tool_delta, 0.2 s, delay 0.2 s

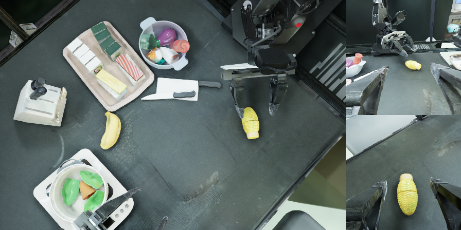R 188 623 152, 9 46 -89, -99 -1 -10, 60. L -39 533 -42, 69 -10 71, 72 0 -70, 60. Camera 706, 1 97 23, 100 -1 0

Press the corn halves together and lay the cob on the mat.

R502502501500500499499 L500500500500500500501
